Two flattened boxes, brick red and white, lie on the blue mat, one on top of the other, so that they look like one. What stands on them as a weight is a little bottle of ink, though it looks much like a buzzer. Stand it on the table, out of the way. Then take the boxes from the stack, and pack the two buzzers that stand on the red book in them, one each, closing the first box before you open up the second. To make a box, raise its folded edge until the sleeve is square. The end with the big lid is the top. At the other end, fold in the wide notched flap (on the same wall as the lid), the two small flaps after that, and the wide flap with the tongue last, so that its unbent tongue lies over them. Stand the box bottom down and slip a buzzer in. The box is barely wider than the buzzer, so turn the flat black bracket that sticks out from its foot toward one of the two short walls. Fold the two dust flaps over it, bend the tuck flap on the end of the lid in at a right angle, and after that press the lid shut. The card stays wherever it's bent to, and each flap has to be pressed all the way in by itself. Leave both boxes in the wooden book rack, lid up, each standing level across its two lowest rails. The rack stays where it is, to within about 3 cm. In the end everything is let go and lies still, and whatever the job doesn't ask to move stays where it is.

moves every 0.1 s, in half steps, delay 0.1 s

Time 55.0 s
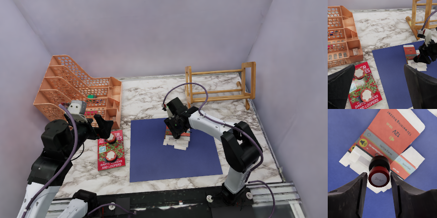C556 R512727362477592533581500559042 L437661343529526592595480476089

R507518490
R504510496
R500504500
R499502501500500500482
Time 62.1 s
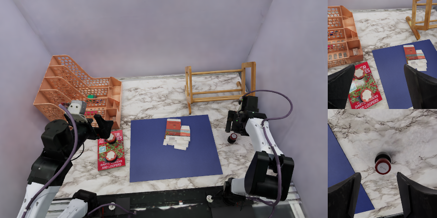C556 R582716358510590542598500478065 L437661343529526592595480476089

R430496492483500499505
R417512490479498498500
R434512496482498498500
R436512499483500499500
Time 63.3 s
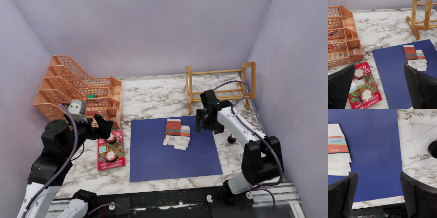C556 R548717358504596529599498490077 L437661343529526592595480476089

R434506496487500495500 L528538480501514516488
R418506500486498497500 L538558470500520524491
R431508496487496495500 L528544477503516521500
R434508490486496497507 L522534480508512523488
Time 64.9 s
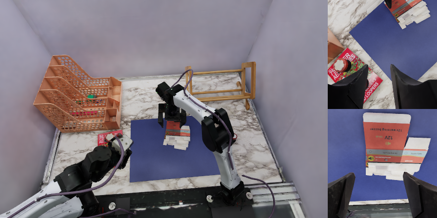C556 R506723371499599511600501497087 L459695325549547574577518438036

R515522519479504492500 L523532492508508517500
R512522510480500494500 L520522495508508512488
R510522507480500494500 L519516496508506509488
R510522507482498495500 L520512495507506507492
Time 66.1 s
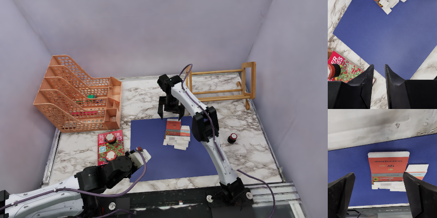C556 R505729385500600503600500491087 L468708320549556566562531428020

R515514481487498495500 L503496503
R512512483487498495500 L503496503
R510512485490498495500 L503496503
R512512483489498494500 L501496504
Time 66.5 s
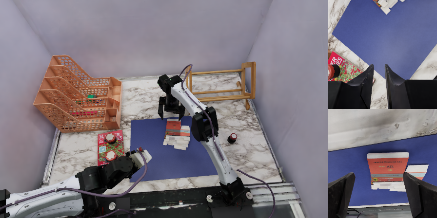C556 R505729385500600502600500491087 L468708320549556566562531428020

R512512486490498495500 L501496504
R509510489492498497500 L500498503
R506506495
hold
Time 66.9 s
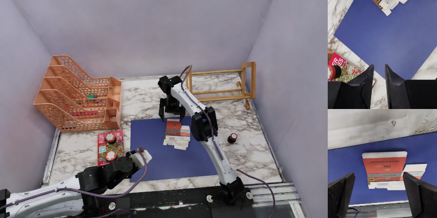C556 R507731383503600497600497492087 L468707320550555567562532428020

R497494503
R496494504
R496496504
R497498503
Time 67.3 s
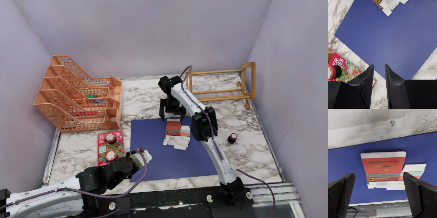C556 R507731383502600497600497492087 L468707320549555568562532428020

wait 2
R503506503501500501500
R504512507504500502500
R508518509
R511516509506500503500
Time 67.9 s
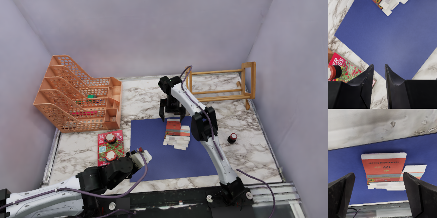C556 R507732383503600496600497492087 L468707320549555568562532428020

R509504516508500506500
R509500519512498508500
R505486523514498509500
R501476518514498509500
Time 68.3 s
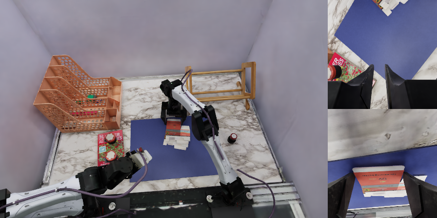C556 R509738383503600495600497493087 L468707320549555568562532428020

R498474515514500506500
R498474510510500505500
R498474507510500505500
R498474507508500503500
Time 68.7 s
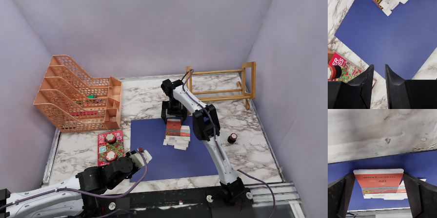C556 R509738384501600497600499493087 L468707320549555568562532428020

R500476506508500503500
R500478506506500503500
R503490503
R503502500
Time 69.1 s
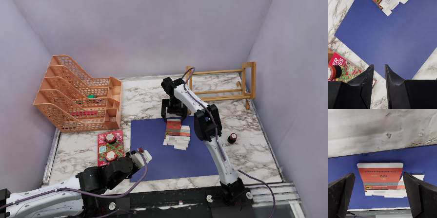C556 R509734385499600501600501493087 L468707320549555568562532428020

R503510500
R501510499
R501510499
R501510499
R501510499
R501508499
R501508499
R500508497
R500508497
R500508497
R500508497
R500508497
R500508497
R500506497
R499504499
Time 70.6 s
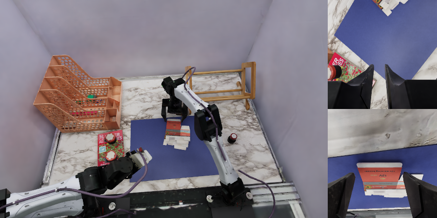C556 R509734385499600501600501493087 L468707320549555568562532428020

hold
hold
hold
hold
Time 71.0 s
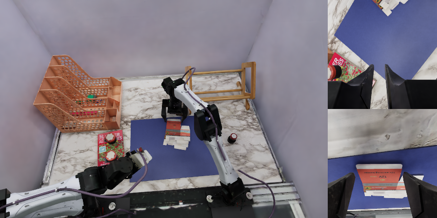C556 R509735385499600500600501493087 L468707320549555568562532428020

hold
R500510497499500499500
R502522496494500497500
R503532494493500495500
R503538492493500495500
R502524496
R502520496496500498500
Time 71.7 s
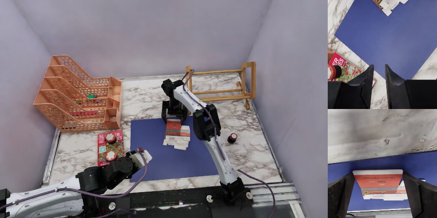C556 R510738384501600498600499493087 L468707320549555568562532428020

R503526494494500497500
R503526494494500497500
R503524494494500497500
R502514496497500497486
R500502500500500500486
R500502500500500500489
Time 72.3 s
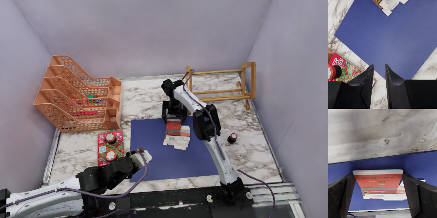C556 R510738384501600498600499493081 L468707320549555567562532428020

R500504500500500500495
R500504500500500500495
R500504500500500500495
R500504500500500500505
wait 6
R500504500
hold
hold
hold
hold
R493474504507500502500
R487446507513500505500
R484434509515500508500
R465426494517510506500
R450420481517522506500
R432422465515536505500
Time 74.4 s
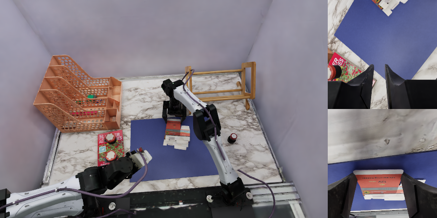C556 R509738384500600498600499491078 L468707320549555567562532428020

R420430454513546502500
R417442449508552500500
R423454446503558500500
R433460439499560499500
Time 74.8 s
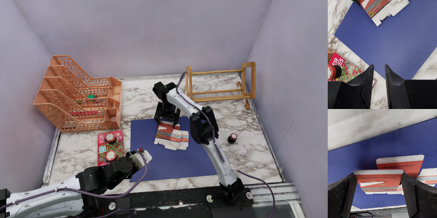C556 R498735377501600500597499475078 L468707320549555567562532428020

R439460437497562497500
R435462435497562497500
R429458435497562500500
R449472460500548500500 L504526516509498495486
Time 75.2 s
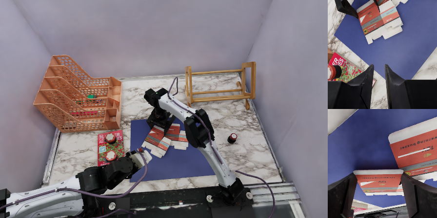C556 R487736369503600497587496451078 L468707320549555567562532428020

R472486482501536501500 L509550530516496488486
R491496502503524503500 L513566540522494485491
R500490508504516504500 L524554546521496481496
R498486510506510503500 L538520552521498475500
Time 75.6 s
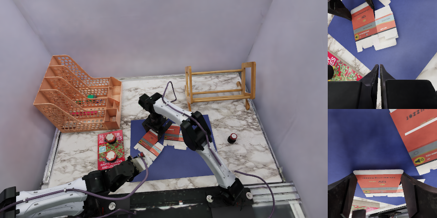C556 R482738364503600495579494439078 L467720321548556568560535428002

R501486510506508503500 L546500553518500472500
R501486510506508500500 L544486541515502472500
R501486510506508500500 L538486535514502476500
R501486510506508500500 L531486531514502479500
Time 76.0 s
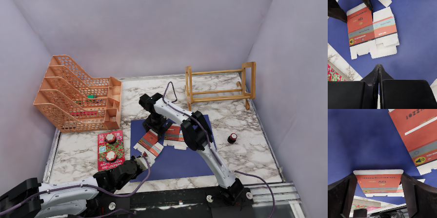C556 R482738364502600495578495438078 L470727326550551570562535430000

R501486510506506500500 L526490531512500483500
R502486509506506500500 L519492526509500486500
R502486509506504500500 L517490525509500486500
R502486509 L516488523509498489500
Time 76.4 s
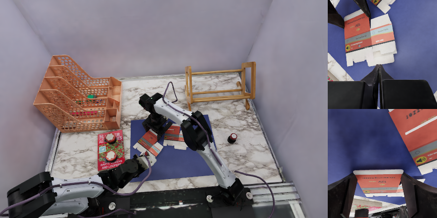C556 R481738364502600495577496437078 L473729328552548570563534430000

R504486507 L513494523507498490500
R504486504 L512494522507498490500
R504486504 L509488522507498490500
R503486503 L508484517507498490500
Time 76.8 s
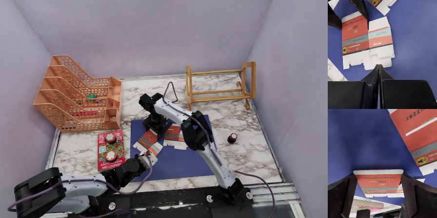C556 R482738365502600497576496436078 L474731330553547571563534430000

R503486500 L505482514507498490500
R499486499 L504482513506498492500
R497488497 L502486511505498493500
R496490496 L500488511506498495500
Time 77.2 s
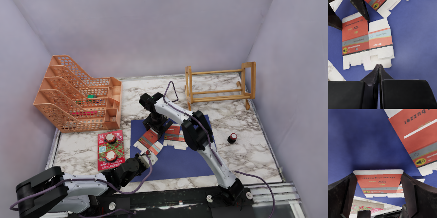C556 R482737366503600498576497435078 L475730330553546571563534431000

R496494496 L501488510504498496500
R496498496 L501492507
R496500496 L501496504
R496500496
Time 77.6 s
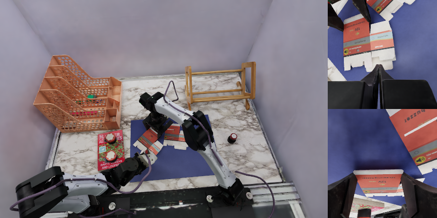C556 R482736366502600499576498435078 L475729331554543572564534432000

R496500496
R497500497
R497500497
hold
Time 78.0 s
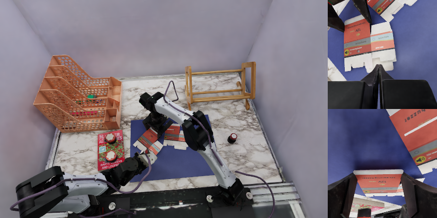C556 R482736366502600499576498435078 L475729332554543573565534432000

hold
hold
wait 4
L502512496
L505524493500502500500
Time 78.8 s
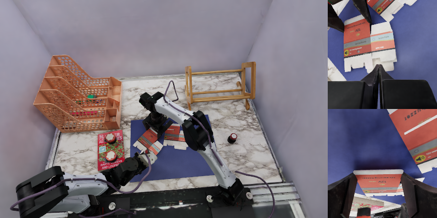C556 R482736366501600498576498435078 L475729332554543572565534432000

L506534495
L506534495
L509526498503504494500
L513518499503504492500
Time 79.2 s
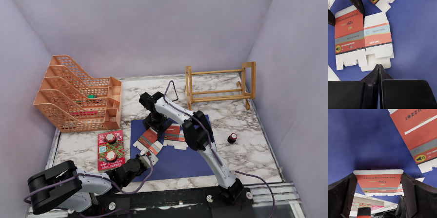C556 R482736366501600499577498436078 L475735332552546572564535431000

R500504497 L503526492499504499500
R497504494 L495532483494504505500
R495504491 L487538477488504511500
R493504490 L483544475487504515500
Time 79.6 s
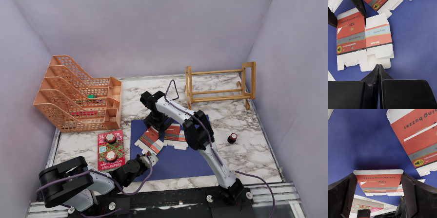C556 R483736368502600500577498436078 L476735333554541574565535433000

R493504490 L478548474485504516500
R493504490 L474554472482504519500
R493504490 L471558469481504520500
R493504490 L470560468481504520500
R495504491 L473560468481506520500
R495504491 L473560468481504520500
R495504491 L472560466481506520500
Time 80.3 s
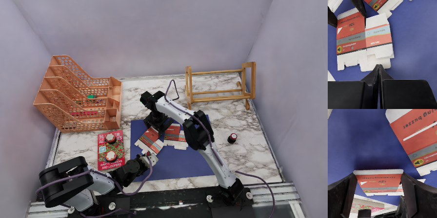C556 R483736368503600500576498435078 L476735333554540574565535433000

R495504491 L473560468481506520500
R495504491 L473560468481504520500
R496504493 L473560468479506522500
R496504493 L472560466479506522500
R496504493 L473560468479504522500
R496504493 L487520480488504514500
R496504493 L502478493496502504500
R496504493 L502470490496504504500
R500504497 L506464492
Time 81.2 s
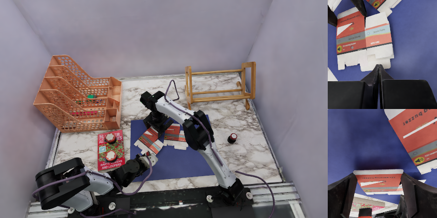C556 R481735366500600498575498434078 L475734332553542573565535432000

R515506510505496493500 L509474495
R529508525507496490500 L510486496
R530508527507496490500 L510494496
R529508525507498490500 L513490499
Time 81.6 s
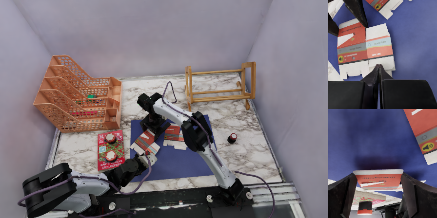C556 R478735363497600495576499435078 L474732332553543573564535432000

R526508522506498492500 L516486499
R518506516505498493500 L515484502
R510506507 L515484502500502494500
L510486502
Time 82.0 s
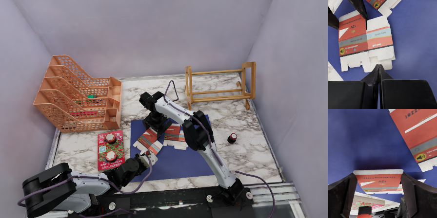C556 R482736366501600498576498435078 L475732332553544572563535431000

R496500498 L506492500
R493496498
R493494498
R493494498
